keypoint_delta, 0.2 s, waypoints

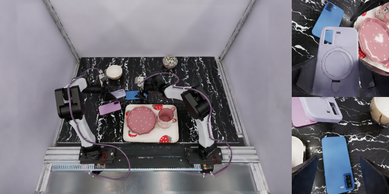R -72 889 561, -92 36 15, 7 -23 97, 77. L -216 878 526, 91 37 19, 34 -40 -85, 76. Camera 976, -1 87 50, 100 1 0

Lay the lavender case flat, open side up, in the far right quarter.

R546427512478471538507400527 L537461521492493533518501426
